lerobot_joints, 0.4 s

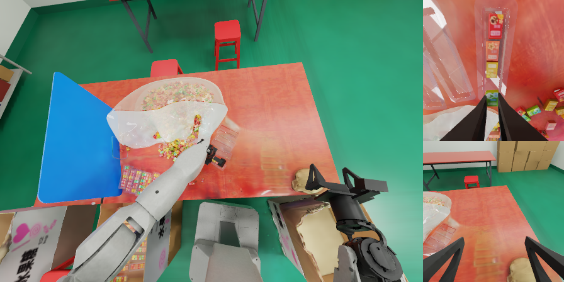R joints 32 -3 -3 126 -4 -27 -1, 436 -251 386, 92 -2 -40, -2 -100 0, 89. L joints 18 21 -46 -61 -58 2 63, 495 165 41, 0 1 -100, -91 42 0, 15. Torso joints -88. Base. Head 15 60. Camera 353 67 840, 29 11 -95, 13 -99 -8
{"right_j1.pos": 31.9, "right_j2.pos": -3.4, "right_j3.pos": -2.9, "right_j4.pos": 125.6, "right_j5.pos": -4.4, "right_j6.pos": -27.1, "right_j7.pos": -0.5, "right_grip.pos": 99, "left_j1.pos": 18.1, "left_j2.pos": 21.4, "left_j3.pos": -45.7, "left_j4.pos": -61.0, "left_j5.pos": -58.4, "left_j6.pos": 2.4, "left_j7.pos": 62.6, "left_grip.pos": 17, "t1.pos": -87.5, "forward.pos": 0.0, "left.pos": 0.0, "turn_left.pos": 0.0, "pan.pos": 15.0, "tilt.pos": 60.1}

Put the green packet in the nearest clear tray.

{"right_j1.pos": 31.9, "right_j2.pos": -3.4, "right_j3.pos": -2.9, "right_j4.pos": 125.6, "right_j5.pos": -4.4, "right_j6.pos": -27.1, "right_j7.pos": -0.5, "right_grip.pos": 99, "left_j1.pos": 18.5, "left_j2.pos": 20.8, "left_j3.pos": -46.5, "left_j4.pos": -58.6, "left_j5.pos": -58.4, "left_j6.pos": 0.0, "left_j7.pos": 60.8, "left_grip.pos": 14, "t1.pos": -87.5, "forward.pos": 0.0, "left.pos": 0.0, "turn_left.pos": 0.0, "pan.pos": 14.9, "tilt.pos": 60.1}
